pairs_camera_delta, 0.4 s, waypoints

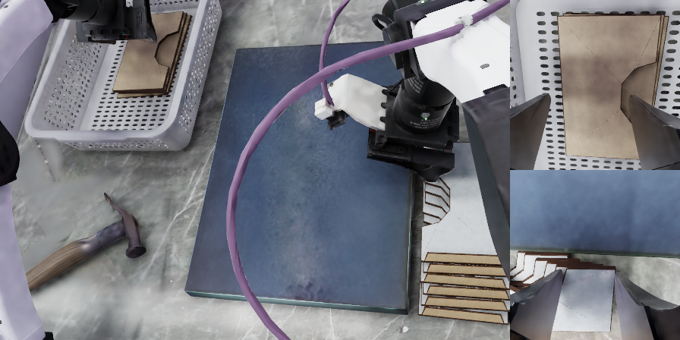R 223 -18 736, -1 47 88, 16 -87 46, 50. L -214 -235 976, 29 -15 95, 96 3 -29, 76. Camera 717, -30 -45 -84

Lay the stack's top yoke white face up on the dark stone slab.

R: position x=-13 y=-32 z=-11 rotation rx=+1.8 ry=+0.2 rz=-0.3 grip=-42 | L: position x=-24 y=-13 z=-67 rotation rx=-0.9 ry=-0.1 rz=+0.2 grip=+1
